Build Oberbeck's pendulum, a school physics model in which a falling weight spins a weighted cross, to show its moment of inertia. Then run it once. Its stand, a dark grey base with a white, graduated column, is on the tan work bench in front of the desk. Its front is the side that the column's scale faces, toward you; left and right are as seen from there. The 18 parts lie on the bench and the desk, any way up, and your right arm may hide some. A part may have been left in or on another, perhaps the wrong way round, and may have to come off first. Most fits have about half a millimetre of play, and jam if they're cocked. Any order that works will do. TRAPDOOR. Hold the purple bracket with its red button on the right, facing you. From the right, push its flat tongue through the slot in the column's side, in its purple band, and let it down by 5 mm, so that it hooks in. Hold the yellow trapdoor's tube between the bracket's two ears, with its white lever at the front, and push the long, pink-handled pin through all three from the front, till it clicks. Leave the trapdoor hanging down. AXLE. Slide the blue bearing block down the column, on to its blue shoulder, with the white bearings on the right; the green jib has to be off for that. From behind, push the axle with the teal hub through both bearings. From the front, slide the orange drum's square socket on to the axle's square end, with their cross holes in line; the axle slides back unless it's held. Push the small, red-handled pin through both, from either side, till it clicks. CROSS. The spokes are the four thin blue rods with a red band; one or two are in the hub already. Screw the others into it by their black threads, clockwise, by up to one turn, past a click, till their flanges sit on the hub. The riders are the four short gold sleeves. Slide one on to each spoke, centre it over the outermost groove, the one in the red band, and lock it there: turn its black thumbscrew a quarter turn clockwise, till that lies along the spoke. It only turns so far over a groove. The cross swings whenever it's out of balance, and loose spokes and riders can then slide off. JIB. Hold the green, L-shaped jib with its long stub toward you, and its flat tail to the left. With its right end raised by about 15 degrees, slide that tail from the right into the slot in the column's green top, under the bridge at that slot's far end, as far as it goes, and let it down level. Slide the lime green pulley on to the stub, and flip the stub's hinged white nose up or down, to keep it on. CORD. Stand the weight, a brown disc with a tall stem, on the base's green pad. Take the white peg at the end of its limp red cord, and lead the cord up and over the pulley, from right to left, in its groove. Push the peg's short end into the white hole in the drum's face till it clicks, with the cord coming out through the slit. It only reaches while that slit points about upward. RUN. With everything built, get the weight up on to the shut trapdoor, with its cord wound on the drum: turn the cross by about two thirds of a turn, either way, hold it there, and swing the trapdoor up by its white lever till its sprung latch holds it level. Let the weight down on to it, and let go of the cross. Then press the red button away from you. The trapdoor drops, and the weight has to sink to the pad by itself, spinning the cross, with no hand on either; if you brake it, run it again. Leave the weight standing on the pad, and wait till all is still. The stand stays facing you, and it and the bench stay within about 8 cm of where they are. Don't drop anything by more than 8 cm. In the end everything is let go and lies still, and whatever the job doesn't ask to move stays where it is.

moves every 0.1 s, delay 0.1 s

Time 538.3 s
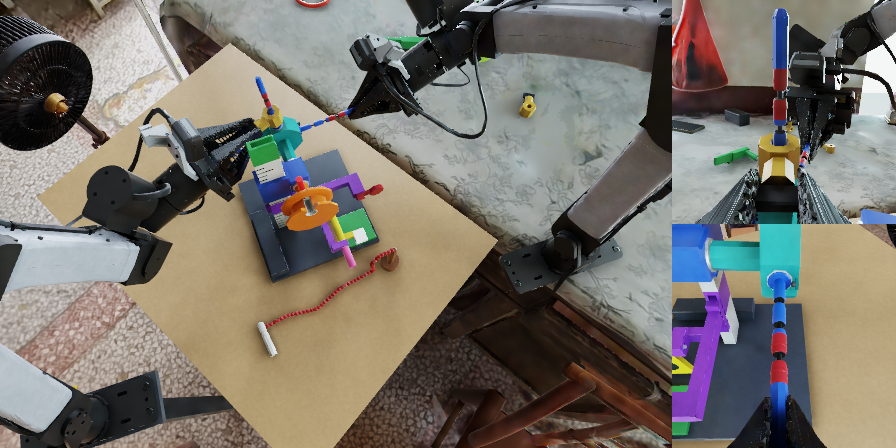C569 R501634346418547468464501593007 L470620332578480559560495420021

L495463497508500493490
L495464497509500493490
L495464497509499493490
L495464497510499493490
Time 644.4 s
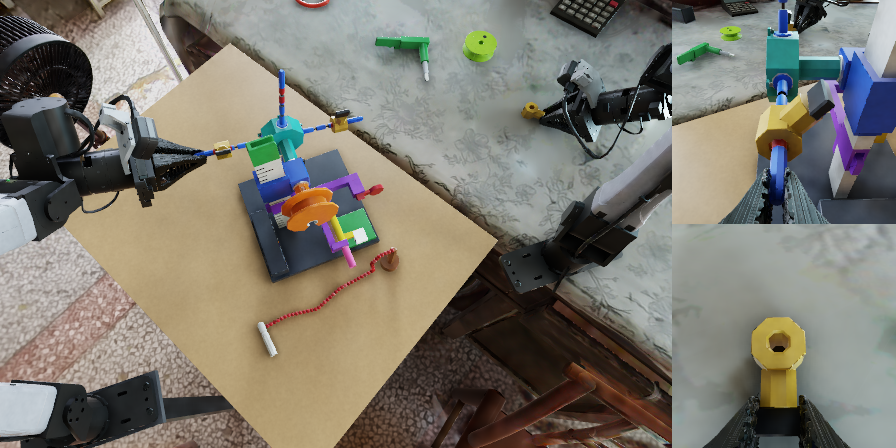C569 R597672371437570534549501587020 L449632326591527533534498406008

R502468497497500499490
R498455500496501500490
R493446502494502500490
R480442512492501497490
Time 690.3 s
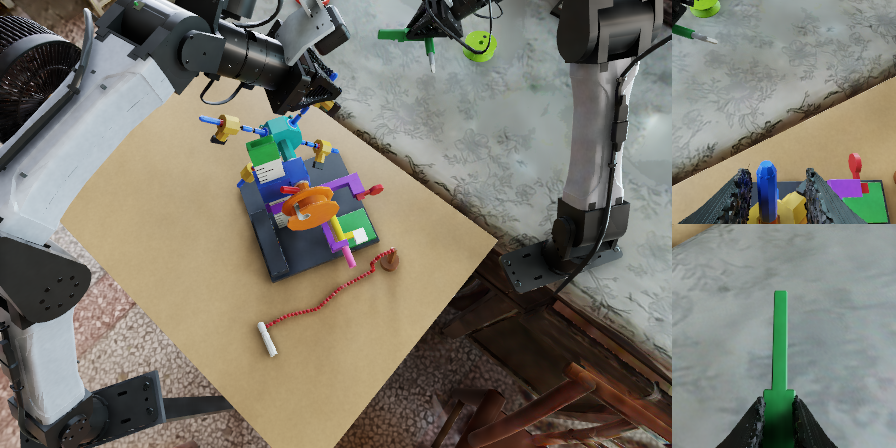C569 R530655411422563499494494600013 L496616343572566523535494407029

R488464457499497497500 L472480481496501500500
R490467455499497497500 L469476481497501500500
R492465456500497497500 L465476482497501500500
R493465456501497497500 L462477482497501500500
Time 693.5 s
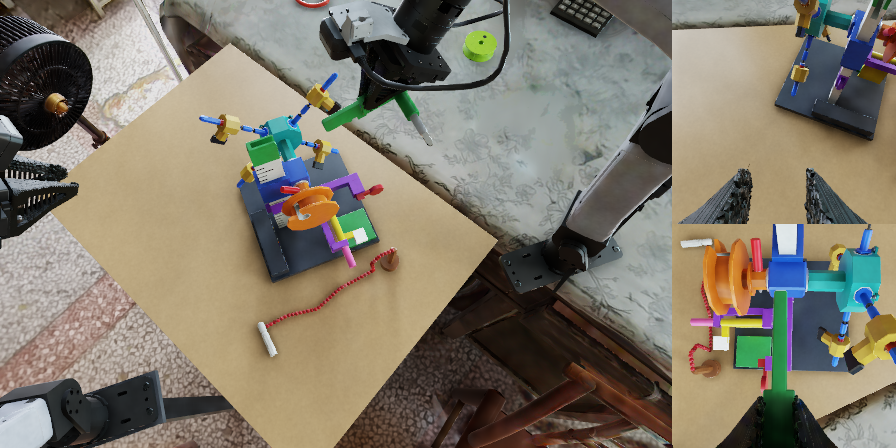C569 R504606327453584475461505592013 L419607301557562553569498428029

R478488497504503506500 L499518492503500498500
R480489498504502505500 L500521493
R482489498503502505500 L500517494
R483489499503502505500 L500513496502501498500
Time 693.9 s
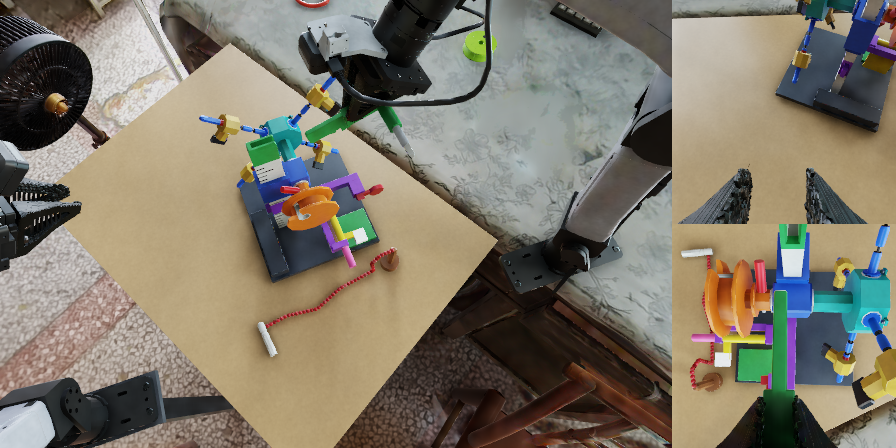C569 R499607325453585475461505592013 L418612299556562554570498429029

R485488499503502506500 L501511496
R486487499504501506500 L501511496
R486487499504501506500 L501511495501500497500
R486488499504501506500 L501511495
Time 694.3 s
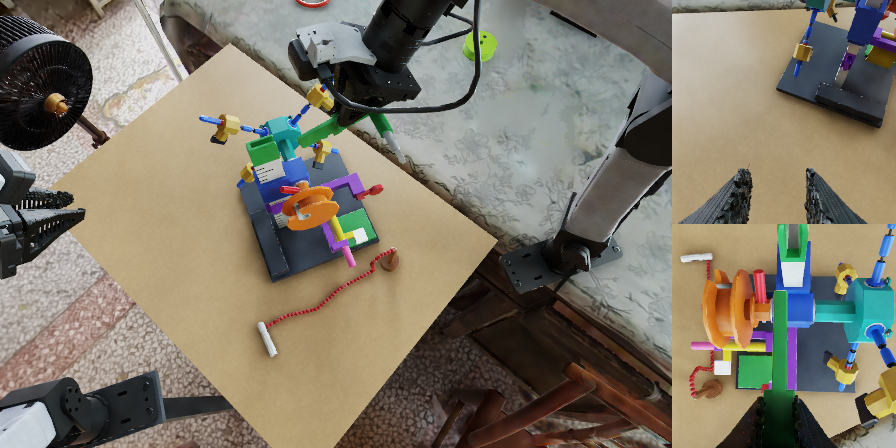C569 R497608324453585475461505592013 L418615298556562555571499429029

R487487500503501506500 L502510495
R489486501503501506500 L502507496501501497500
R490486502503501506500 L502505497
R491485502503501506500 L502504498
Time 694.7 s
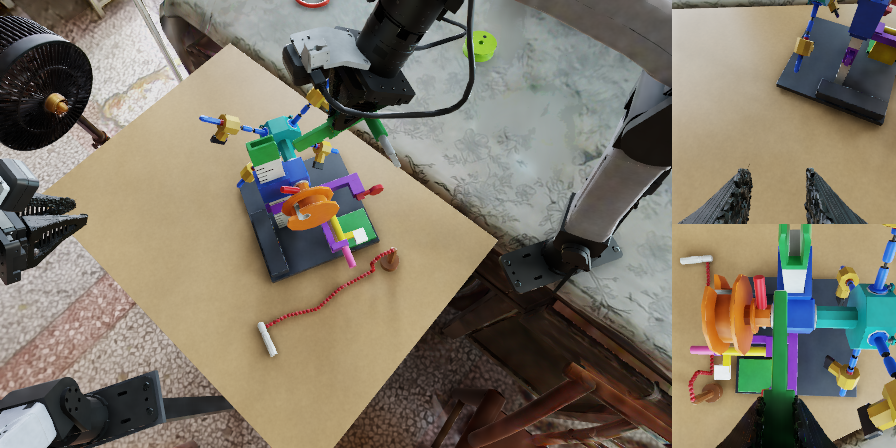C569 R496609324453585475461506592013 L417616297556562555571499430029

R491484502504501506500 L503504498
R492484501504501506500 L503504497
R493487501503501505500 L503503497
R496492501502501503500 L502500498
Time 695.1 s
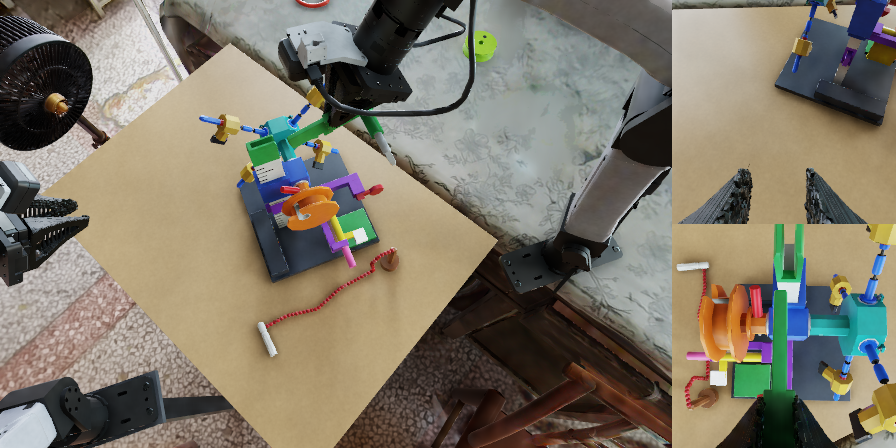C569 R494606324450584477462502592013 L418617297557561555571498429029

R499495501
R500496501
R501498500
R501498499
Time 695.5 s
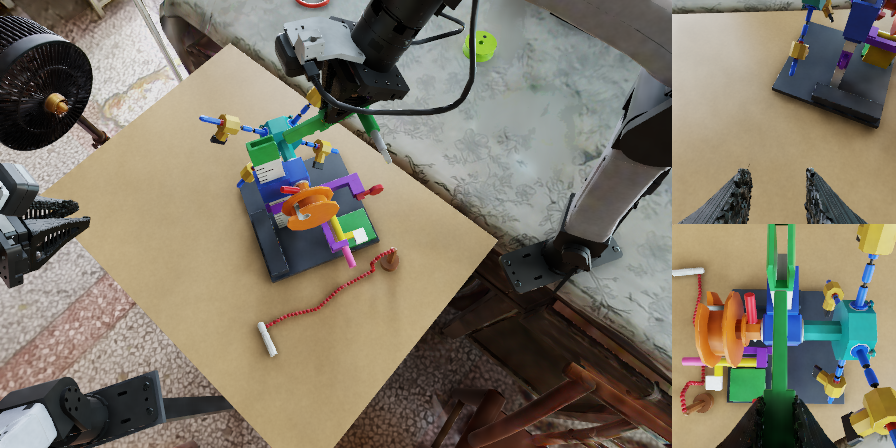C569 R494606324449583478462501593013 L418617297558560555570498429029

R501498499
R501498499
R501498499
R501498499
R501498499
R501498500
R501498500
R501498500
R501498500
R501498499
R501498500
R501498500
R501498500
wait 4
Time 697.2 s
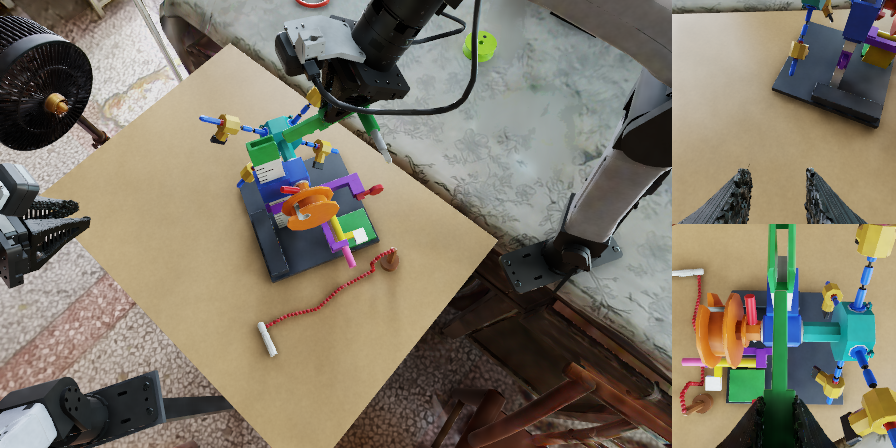C569 R494605324449583479462500593013 L418617297558560555570498429029

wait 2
R499501499
R496502498
R494502497501500500500
R492503497
R493504498
R493504501
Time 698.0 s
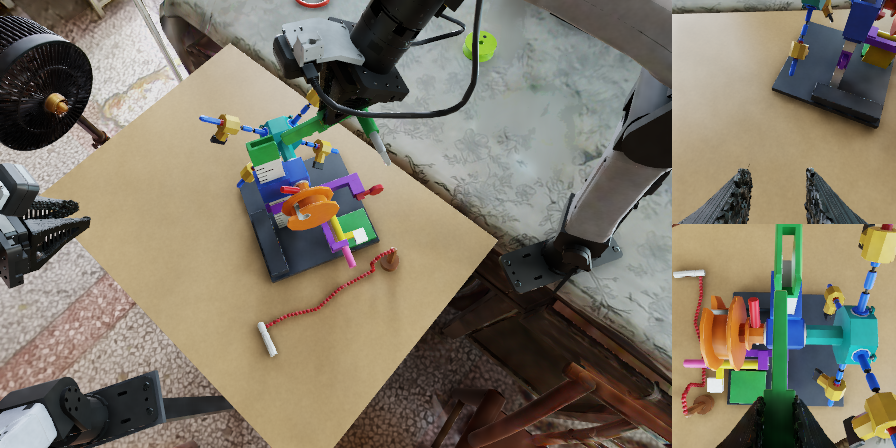C569 R493605323449583479462500592013 L418617297558560555570498429029

R494504502
R494504502
R494504502
R494504502
R495504501
R496504501
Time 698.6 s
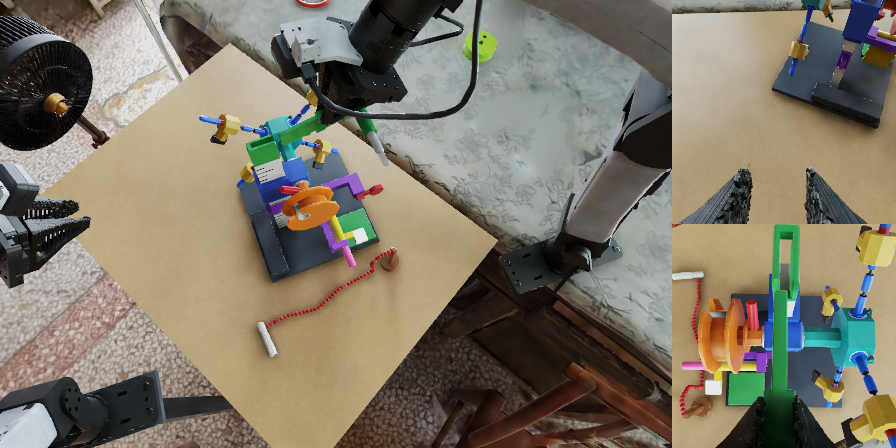C569 R493604323448583480462499593013 L418617297558560555570498429029

R497505501
R498505501
R498505501
R499505501
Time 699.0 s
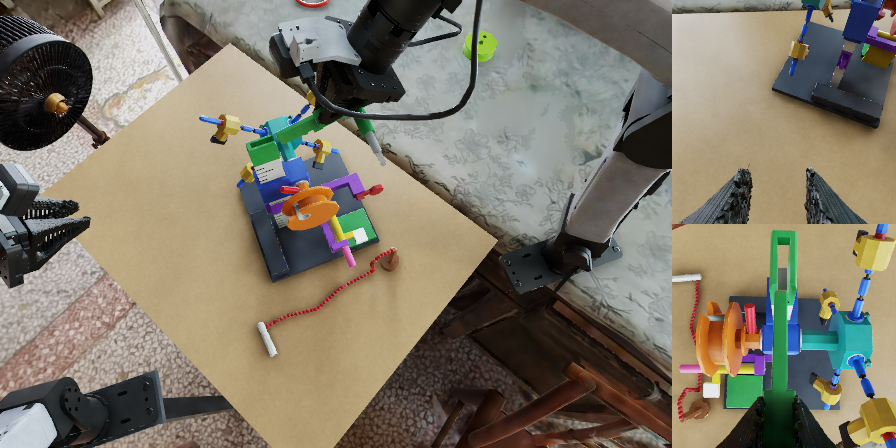C569 R492604323447583480462499593013 L418617297558560555570498429029

R499504500
R500502500
hold
hold
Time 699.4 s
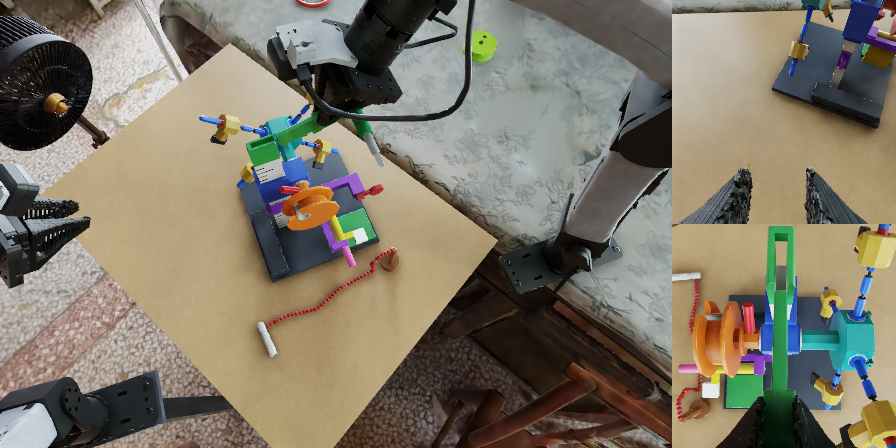C569 R491605323448583480462499593013 L418617297558560555570498429029

hold
R499501499
R498502499
R497502498
R496503499500500499500
R496502499
R497501500
hold
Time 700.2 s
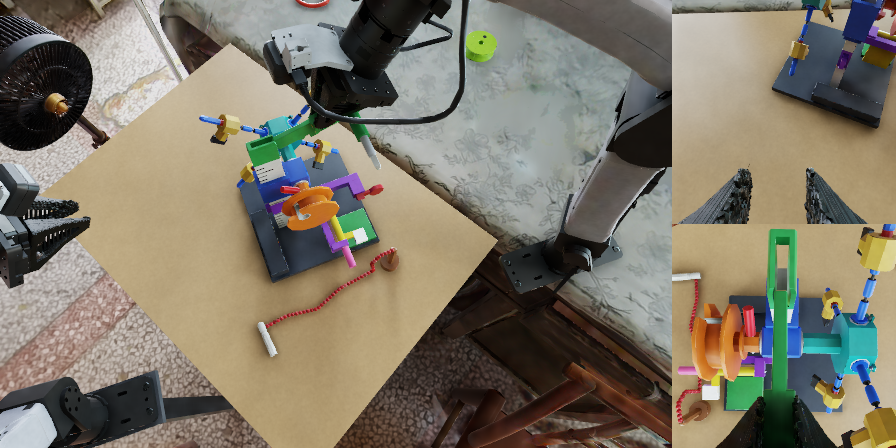C569 R490606323449584479462500593013 L418617297558560555570498429029

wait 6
R499500499
R498500499
R495501498
R493502498
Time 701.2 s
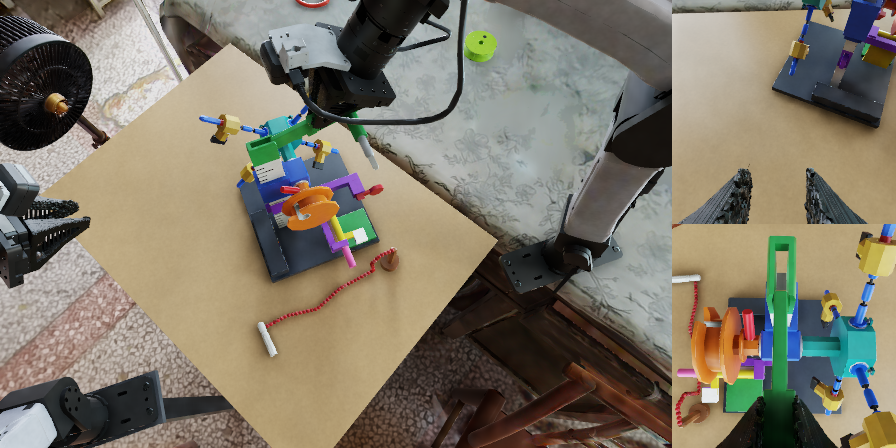C569 R489606323449583480462499593013 L418617297558560555570498429029

R492502497500501500500
R492502497
R492501498
R491501498
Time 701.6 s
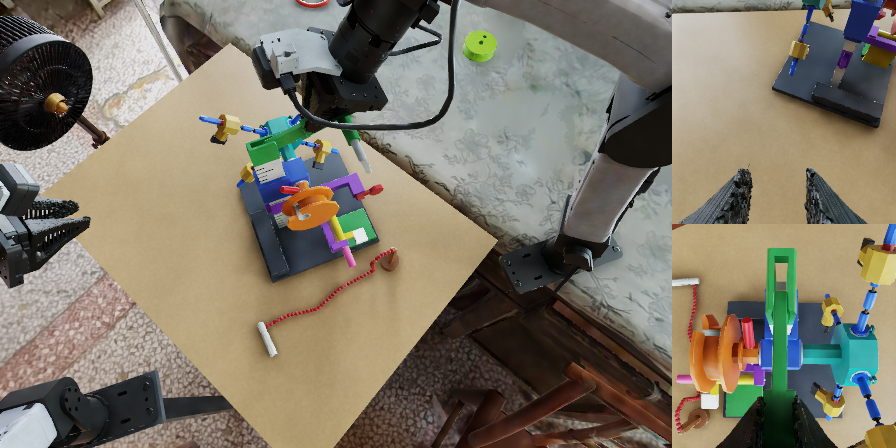C569 R487606322449584480463499593013 L418617297558560555570498429029

R490502497
R493502498
R493502498
R492501498
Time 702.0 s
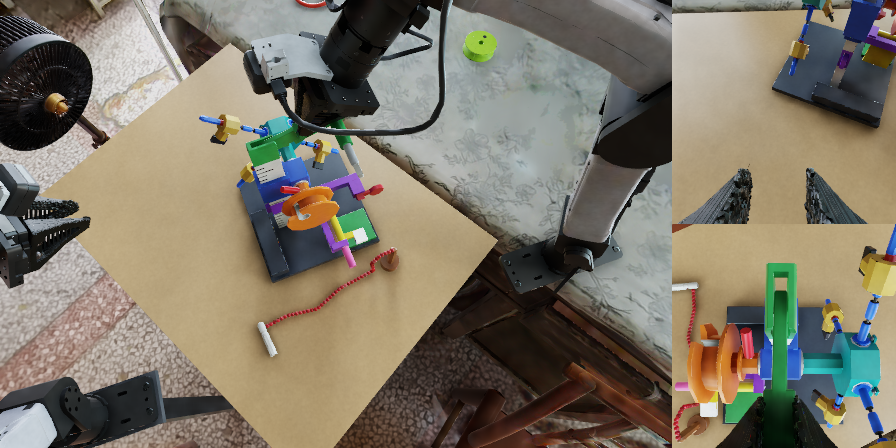C569 R485607321449584480463499593013 L418617297558560555570498429029

R492501498
R491501498
R491501498
R493501498
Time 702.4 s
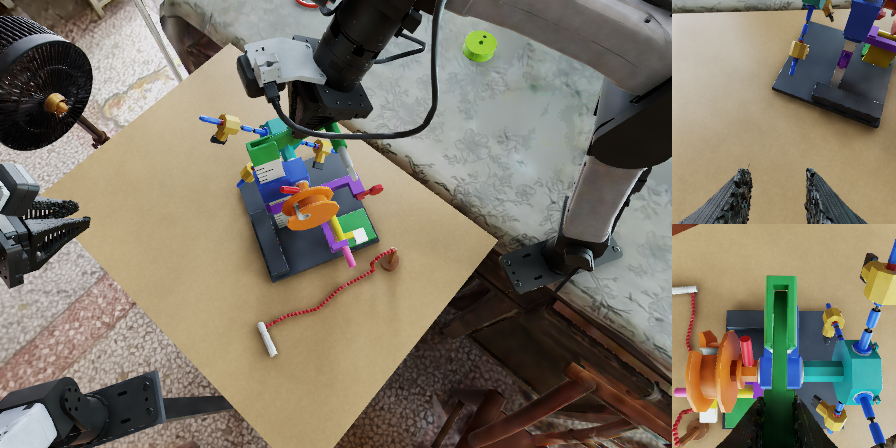C569 R483608320449584480463500593013 L418617297558560555570498429029

R492501498
R491501497
R492501498
R492500496499499502500
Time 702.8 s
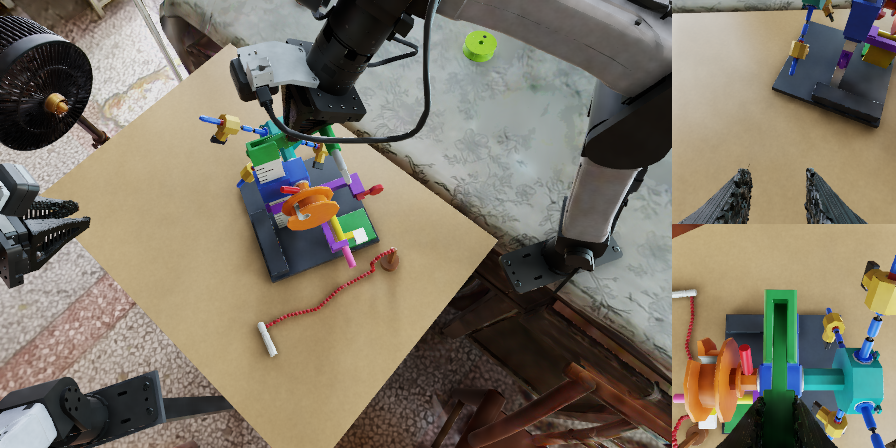C569 R481608319449584480463499593013 L418617297558560555570498429029

R492499495498498502500
R491499493497498503500
R491499493497498503500
R491497493497497504500
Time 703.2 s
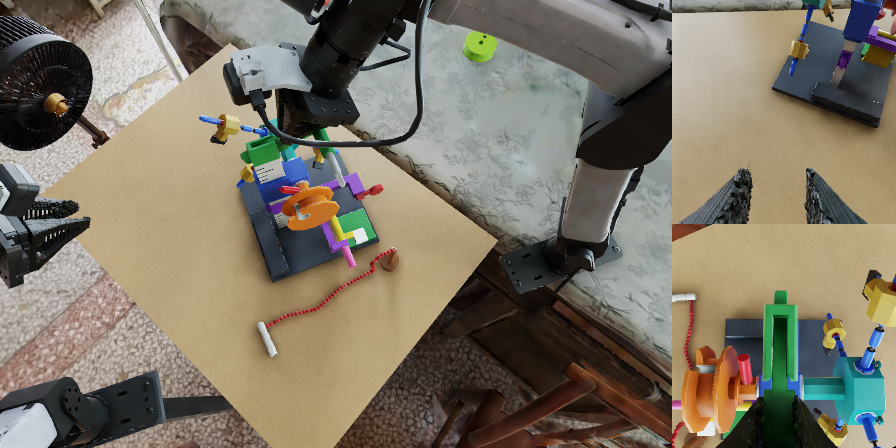C569 R480609319449584480463499593013 L418617297558560555570498429029

R490496492497497505500
R489496492497496505500
R487496492497496506500
R485495491497496507500
R482495491497495507500
R480495490498495508500
R500500500500500500500
hold
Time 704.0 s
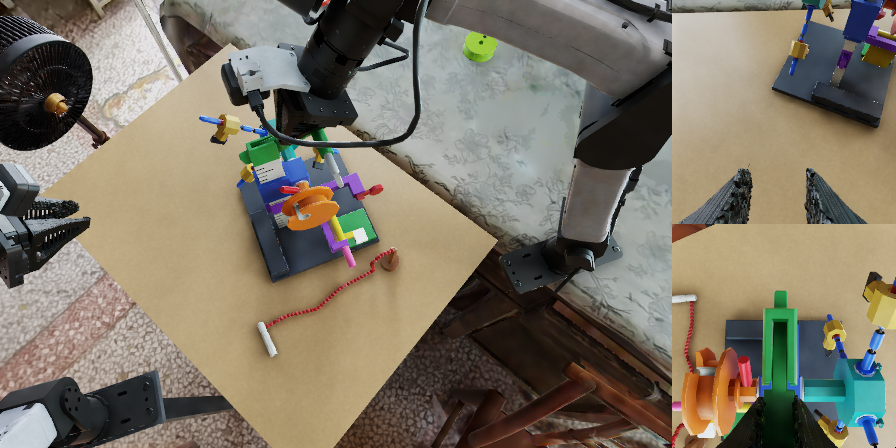C569 R480609319449584480463500593013 L418617297558560555570498429029

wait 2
R499497499498499505500
R499494499495499510500
R499494499494498512500
R498494498493498514500
R498493497493497515500
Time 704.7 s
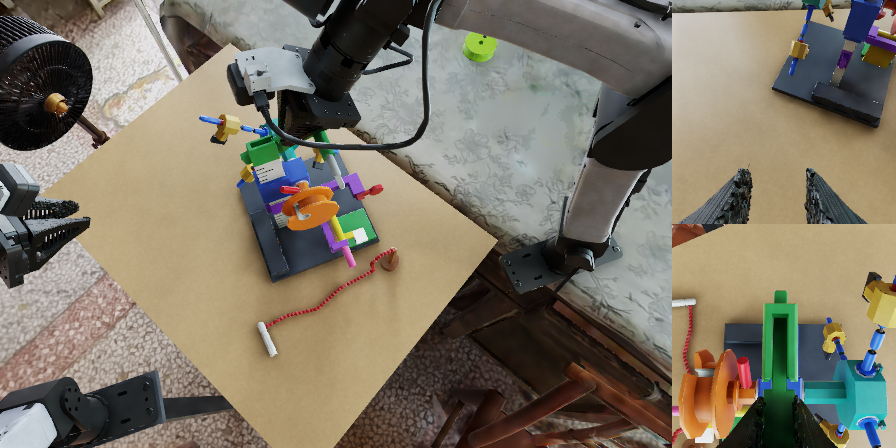C569 R480610319446581478463500593013 L418617297558560555570498429029

R497490497494497518500
R498491497494498517500
R499492497494498516500
R500494498494498512500
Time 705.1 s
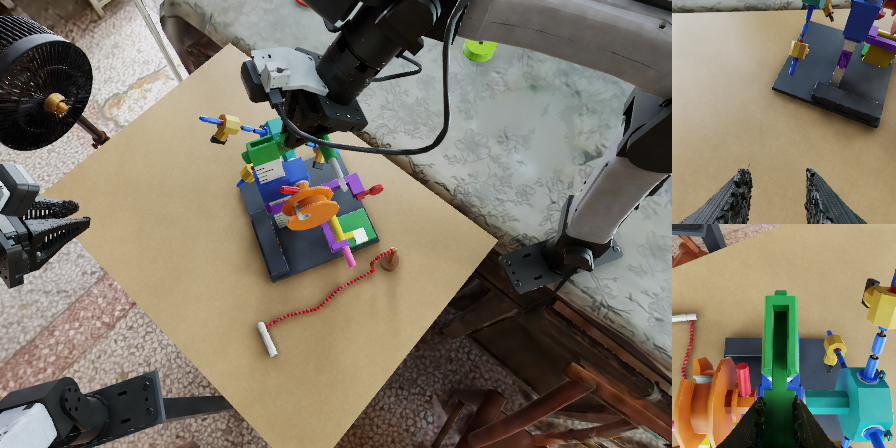C569 R481611319437573475463499593013 L418617297558560555570498429029

R501496498495498509500
R501498498496499506500
R503501499497499504500
R504503500497500503500
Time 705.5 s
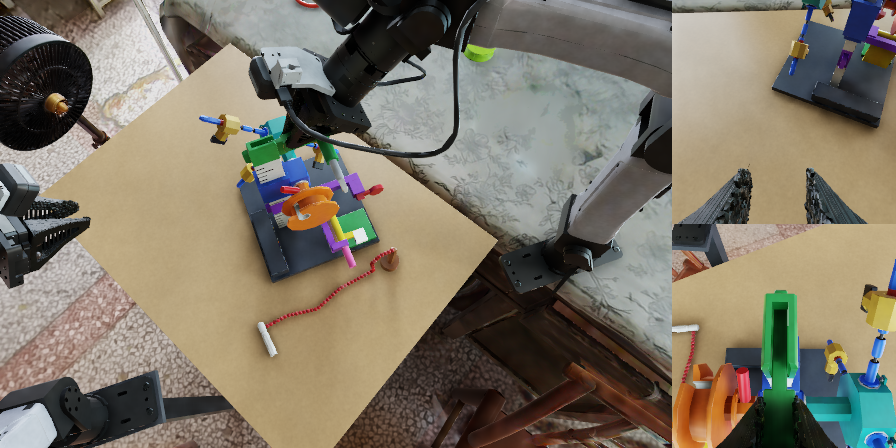C569 R481611319433570473463500593013 L418617297558560555570498429029

R505506501497500502500
R505507500497500501500
R506509500497500499500
R507512500497500497500
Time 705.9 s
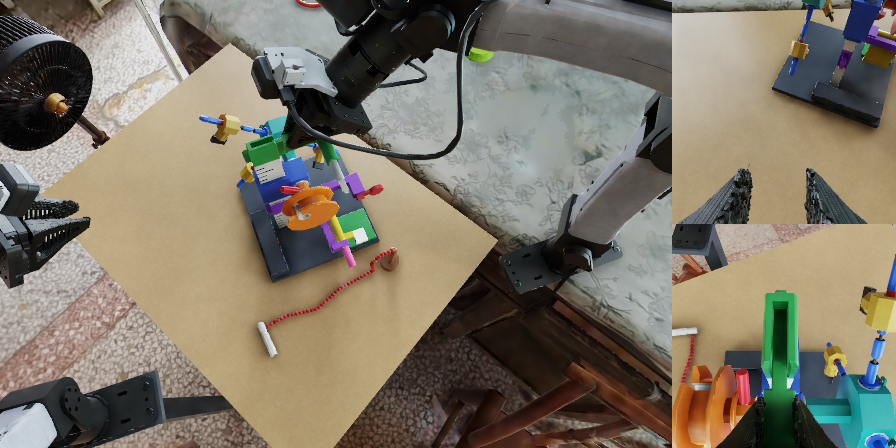C569 R481611319432568473463500593013 L418617297558560555570498429029

R509515500497500496500
R510517500496501495500
R510518500496501494500
R511521499496501493500
R513524499496501492500
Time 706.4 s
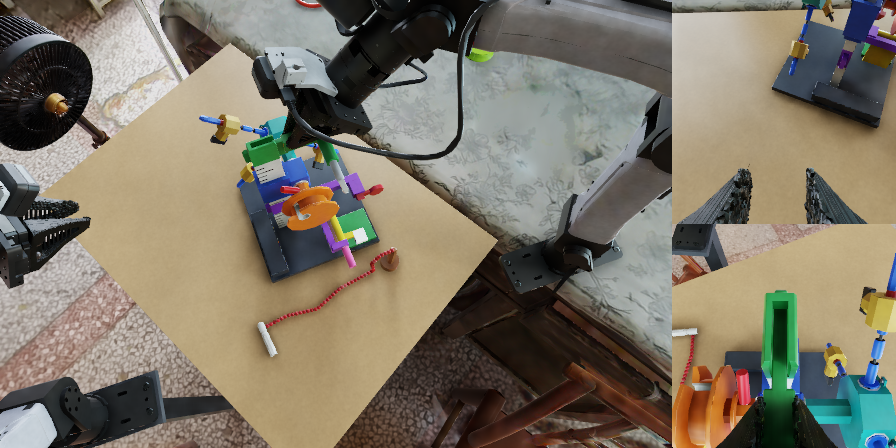C569 R481611319432568473463500593013 L418617297558560555570498429029

R513524500496501492500
R500500500500500500500
hold
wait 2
R502498501500500501514
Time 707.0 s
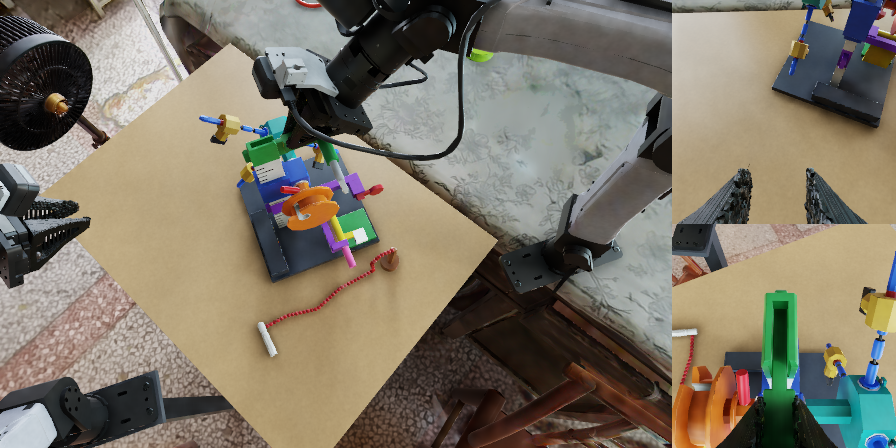C569 R481611319432568473463500593013 L418617297558560555570498429029

R502495500500500501514
R507493500499500501509
R511491499
R514489499498499500500
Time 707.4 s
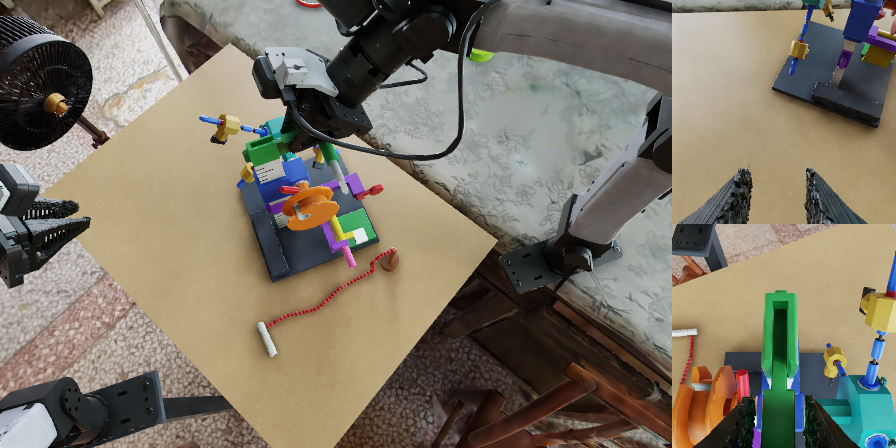C569 R481611319432568473463500593026 L418617297558560555570498429029

R518486499
R521481499
R524477500
R527475501498498501500
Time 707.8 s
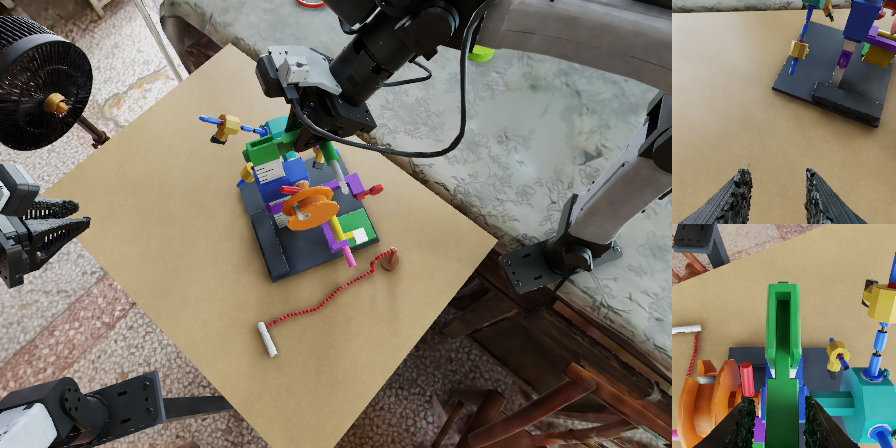C569 R483611320433569473464502593026 L418617297558560555570498429029

R527474500499497502500
R527477507499497501540
R528482514499498500540
R528486525500501500540
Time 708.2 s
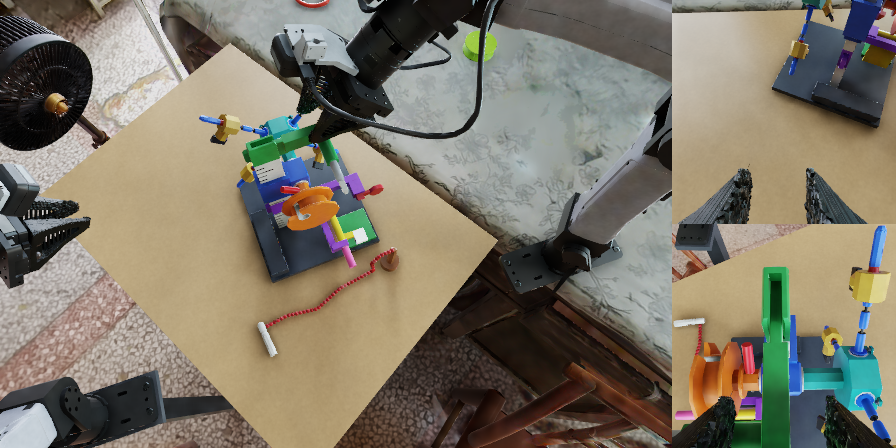C569 R489606324433570474466502594065 L418617297558560555570498429029

R527493531501503499523
R525498534501504498513
R519499523
R518504524501502498500
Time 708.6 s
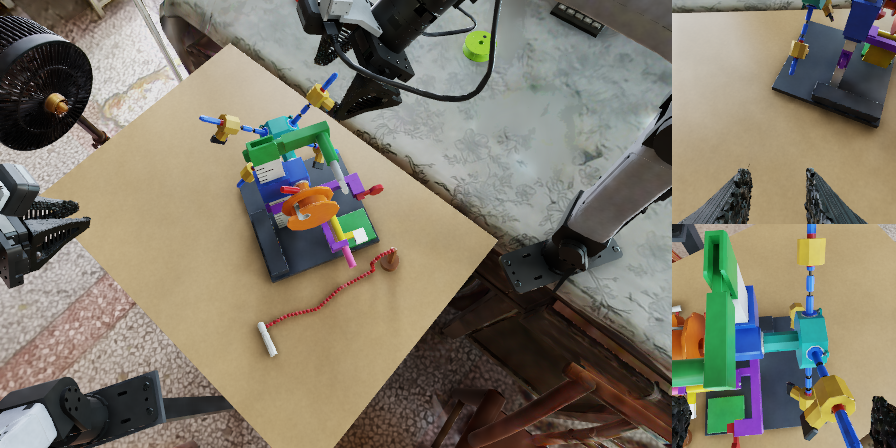C569 R495604336432571482474500597087 L418617297558560555570498429029

R518510527500503497500
R520514535500505496500
R517512527500504497500
R517513526500503497500
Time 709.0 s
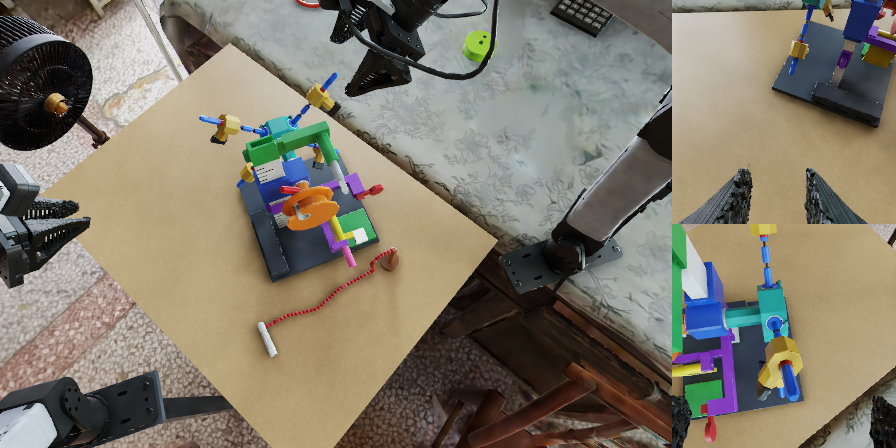C569 R499606347432573487481500598087 L418617297558560555570498429029

R518514528501504498500
R521519536501505497500
R517518530500504497500
R518520528500504497500
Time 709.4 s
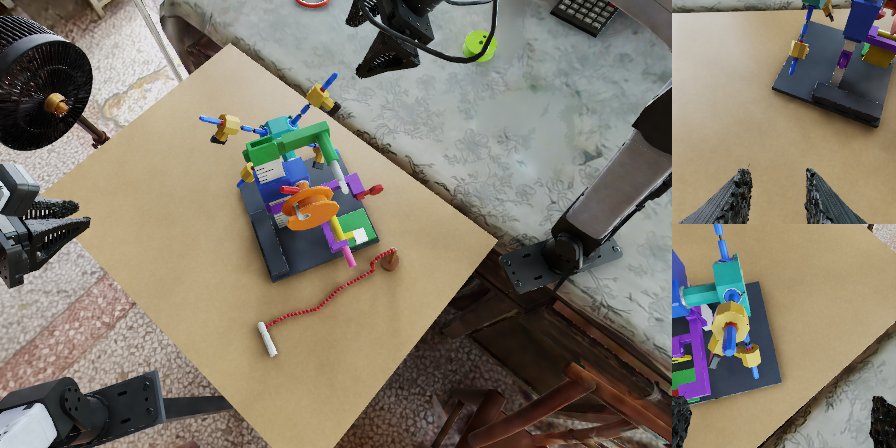C569 R504609357433574492488499599087 L418617297558560555570498429029

R520520529501505497500
R525520535501506497500
R521519527501505497500
R521522526500504496500
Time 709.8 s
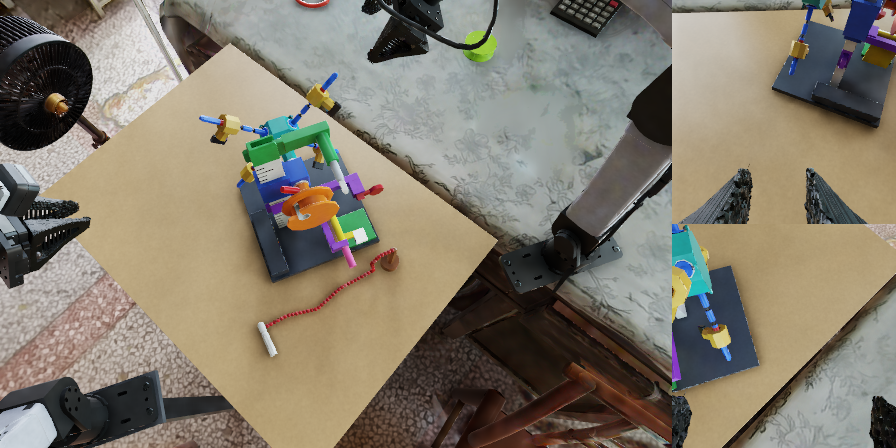C569 R509612366434575498496499600087 L418617297558560555570498429029

R523523527500504496500
R528525532500506496500
R524521526500505497500
R525521523500504496500
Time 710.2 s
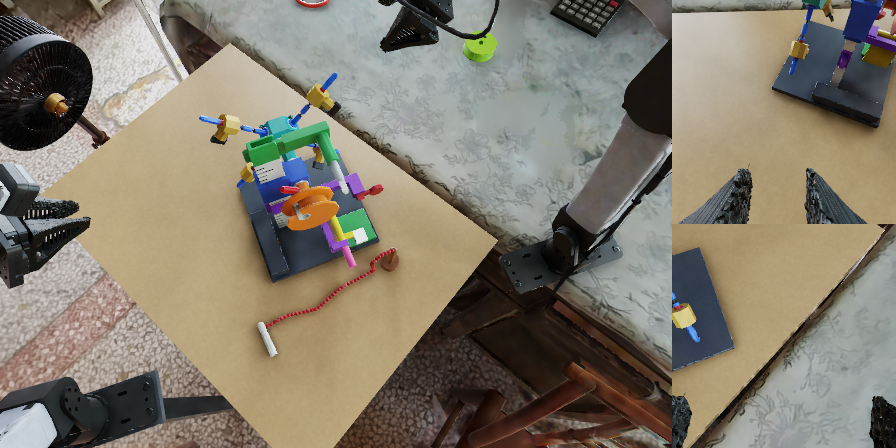C569 R516616375435576503504499600087 L418617297558560555570498429029

R526522523500504496500
R531526528499505496500
R526523522499504496500
R528524520499504496500
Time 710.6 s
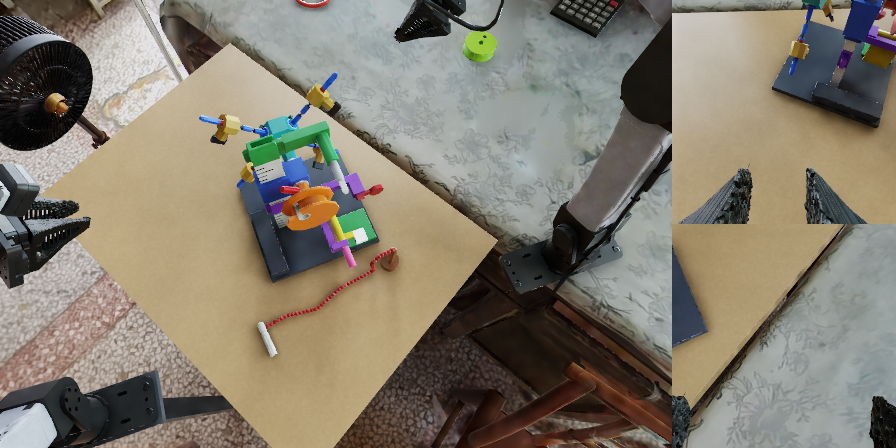C569 R521619382437577507509499600087 L418617297558560555570498429029

R529524519499504496500
R535527523499506496500
R529524518499505496500
R530525517498504496500
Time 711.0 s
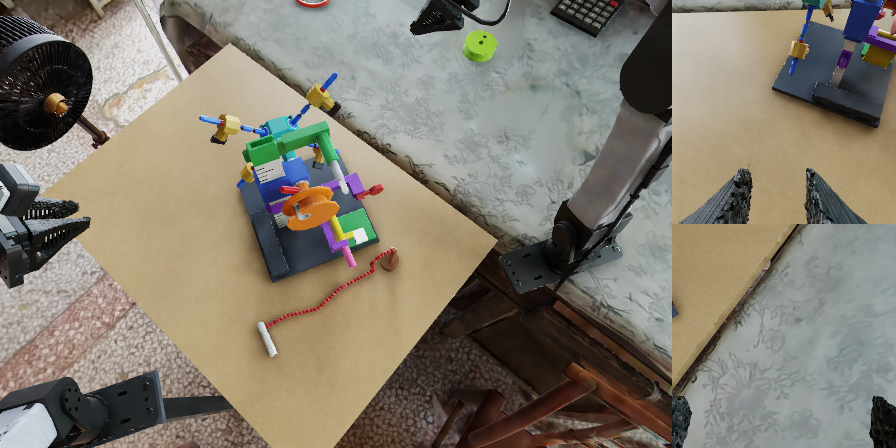C569 R531624390440579512518499598087 L418617297558560555570498429029

R531525516498504496500
R537528520498505496500
R531524515498504497500
R531525513498504497500
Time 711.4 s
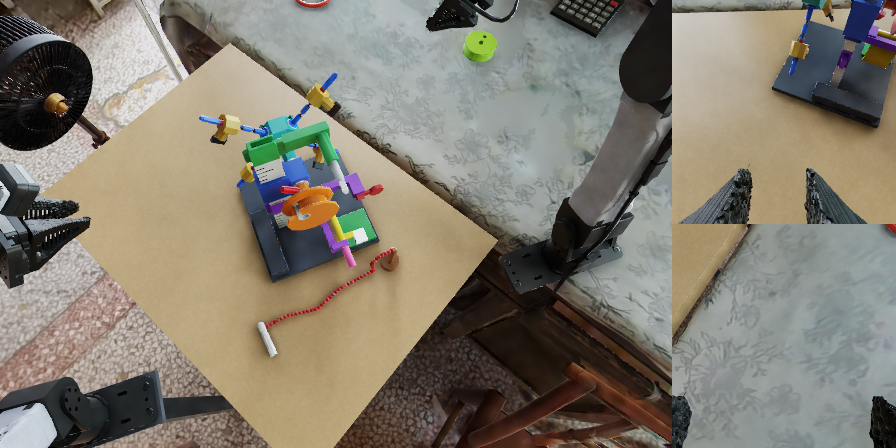C569 R539629397443581516525499597087 L418617297558560555570498429029

R532526511498504497500
R538529514498505496500
R532526510497504497500
R533526510497504497500
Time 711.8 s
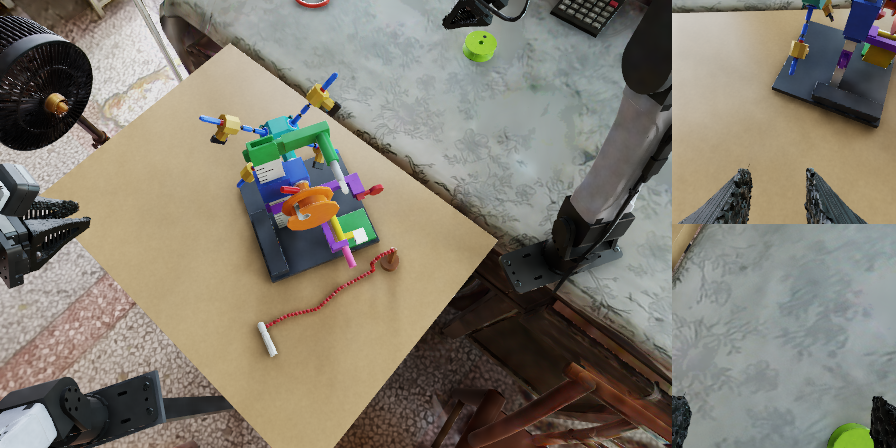C569 R548633402446582519531499595087 L418617297558560555570498429029

R533527508497504497500
R539530510497505497500
R532527506497504497500
R533528506497504497500
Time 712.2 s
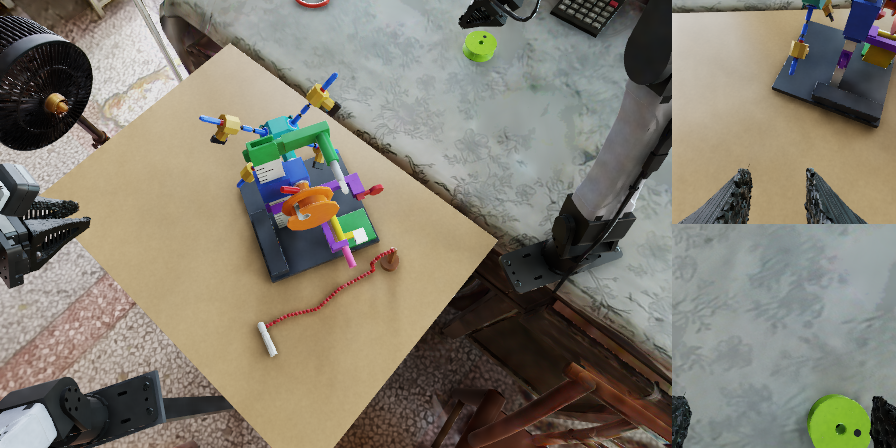C569 R558638406448583522538499593087 L418617297558560555570498429029

R533528505497505497500
R537530507497505497500
R541536507496507497500
R539538506496506497500
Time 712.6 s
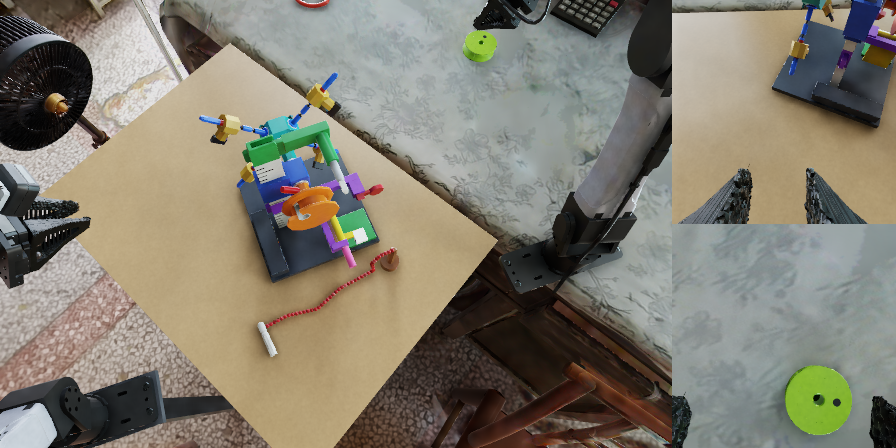C569 R567643410452584525544499590087 L418617297558560555570498429029

R533536504496505498500
R524529501497503498500
R515527500
R509527498
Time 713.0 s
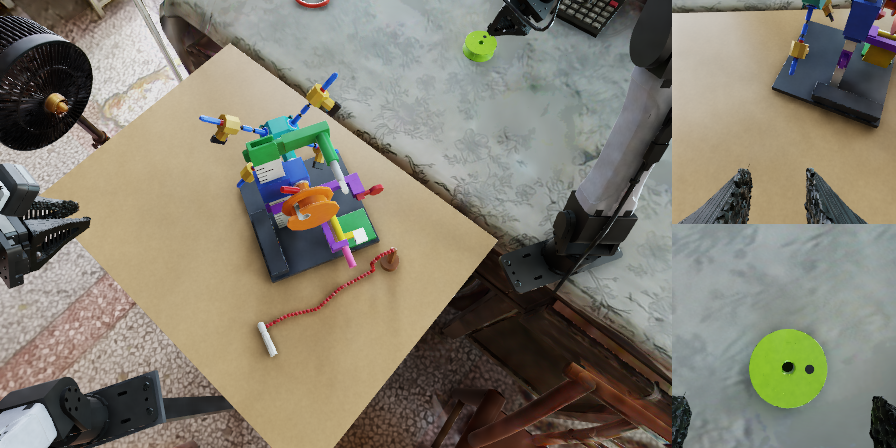C569 R574650413455585527550499587087 L418617297558560555570498429029

R506529497497500499500
R506529496497500499500
R506525495497500499500
R505522496497501500500
